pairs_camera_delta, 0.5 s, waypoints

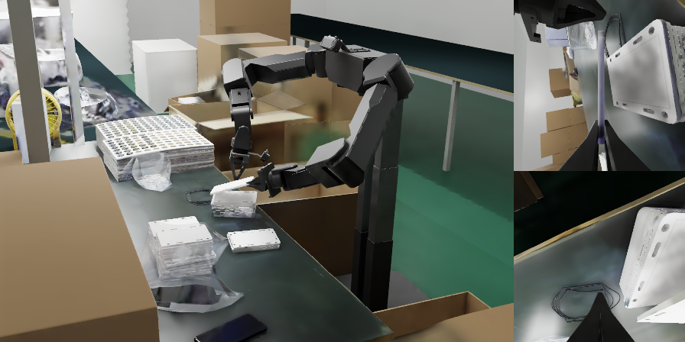R -73 22 2133, -15 97 18, 2 18 -98, 0. L -23 41 1973, -83 14 54, 27 95 17, 5. Camera 836, 0 -94 -34

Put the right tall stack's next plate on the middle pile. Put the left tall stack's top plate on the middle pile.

R: position x=-6 y=-4 z=-2 rotation rx=-0.5 ry=+0.0 rz=+1.1 | L: position x=-1 y=+0 z=+7 rotation rx=+0.4 ry=+0.5 rz=+0.1 grip=-4
